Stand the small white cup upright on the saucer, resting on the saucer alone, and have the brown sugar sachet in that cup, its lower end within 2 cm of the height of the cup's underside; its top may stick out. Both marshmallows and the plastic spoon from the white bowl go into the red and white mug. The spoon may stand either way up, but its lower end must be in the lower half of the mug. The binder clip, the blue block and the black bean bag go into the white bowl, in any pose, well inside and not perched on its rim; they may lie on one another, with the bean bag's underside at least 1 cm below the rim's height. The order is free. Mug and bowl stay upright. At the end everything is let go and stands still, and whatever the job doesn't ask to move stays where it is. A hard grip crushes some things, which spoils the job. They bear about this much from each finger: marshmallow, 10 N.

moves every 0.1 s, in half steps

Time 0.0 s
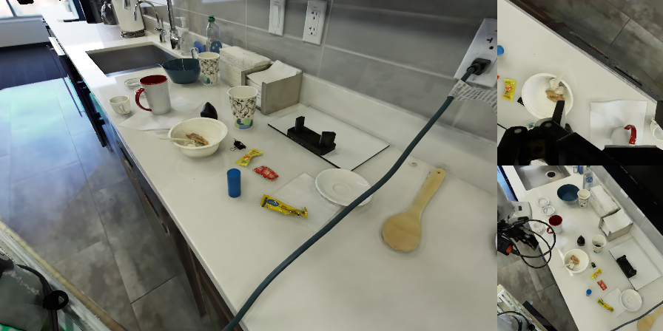C540 R418517367511599499406510532084e385454250

R514526503504506501470
R528554505506512500470
R528554505508512501473
R536566506510516501482
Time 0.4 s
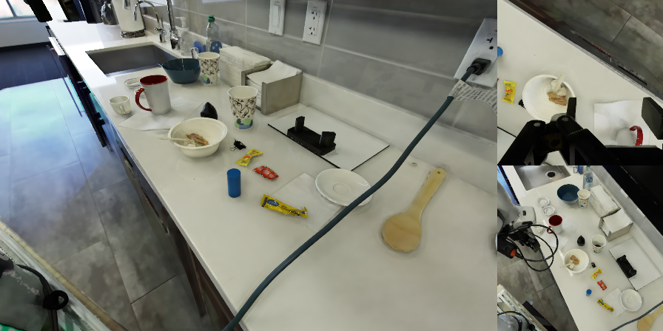C540 R421523367511599500407510535059e384454250

R540570508513518500491
R544578509515522501500
R546584508515522501500
R546588508515524501500
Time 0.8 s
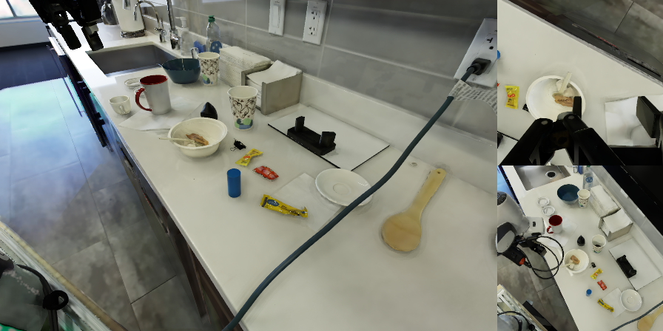C540 R427534368511599505410508544054e384453251

R546588508515524501500
R545588510515524501500
R545588510515522501500
R545586510515522499500
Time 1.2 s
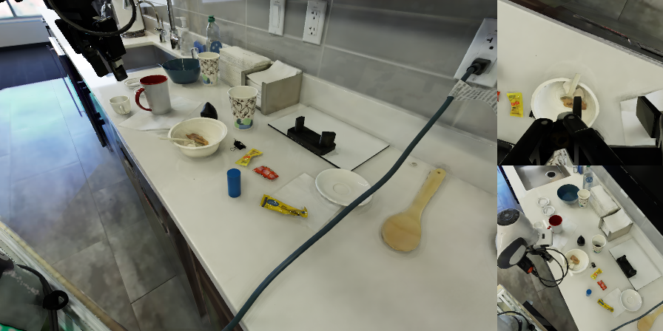C540 R433547369513599509415506553054e383452255

R545586510515522499500
R545586510515524499500
R543582511513522498500
R533562509509518499500
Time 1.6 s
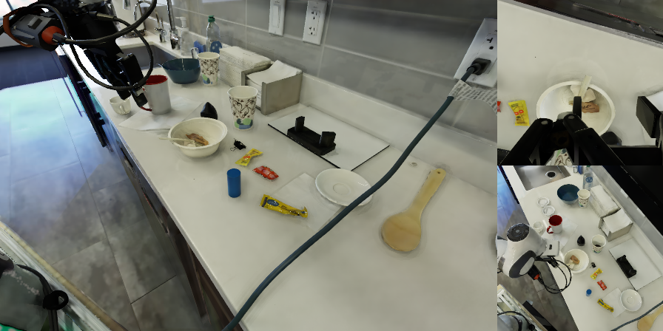C540 R440560370515598514421503561054e385449261

R529552508507514498500
R526544509507512498500
R525540509507512498500
R523536508505510498500
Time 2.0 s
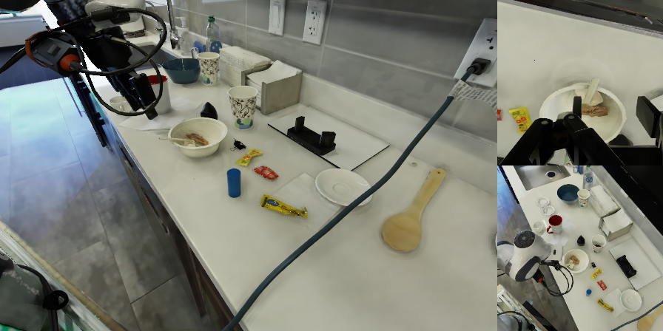C540 R443566371515597516424501565054e388447267

R519530507505510498500
R517524506504508495500
R515522505504508495500
R515520505504506495500
